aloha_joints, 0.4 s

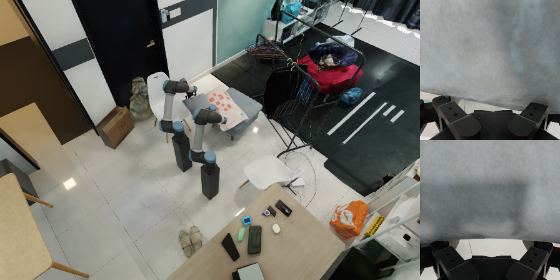R joints -147 -62 112 -152 -78 -42, 404 228 625, 6 28 -96, 97 -24 -1, 85. L joints -144 -48 90 -122 -117 -221, 499 643 580, 14 -46 -88, -97 12 -21, 85. Camera -817 -1176 2728, 39 45 -80, 75 -66 0
[-2.510, -0.838, 1.575, -2.131, -2.033, -3.864, 1.00, -2.570, -1.088, 1.955, -2.646, -1.366, -0.735, 1.00]

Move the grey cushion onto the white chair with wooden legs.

[-2.560, -0.860, 1.611, -2.155, -2.037, -3.888, 0.99, -2.610, -1.125, 2.006, -2.666, -1.361, -0.757, 1.00]
